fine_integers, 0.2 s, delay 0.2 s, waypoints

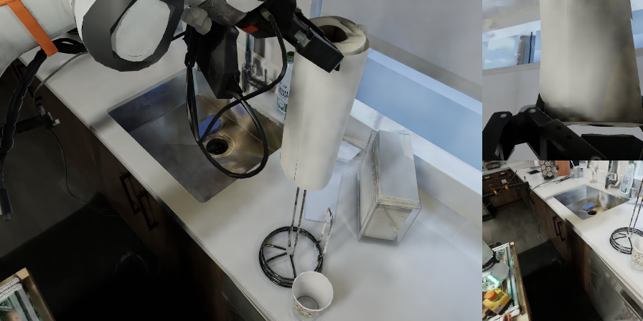R 658 -222 623, 73 -27 -63, 33 94 -2, 82. Camera 259 -501 932, 42 50 -76, 76 -65 0
65845,-22183,62262,3714,22282,-2044,8167

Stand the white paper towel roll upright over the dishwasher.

66178,-21851,63823,3820,22058,-1894,4198
